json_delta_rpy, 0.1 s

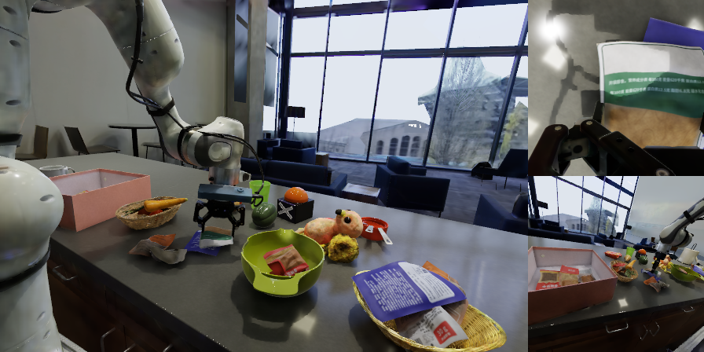R 465 -40 22, -5 8 -100, -51 85 9, 85. Camera -127 -444 382, 89 39 -23, 41 -91 4

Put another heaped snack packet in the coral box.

{"arm": {"position": {"x": -0.1, "y": 0.6, "z": -0.1}, "grip": 0.95}}
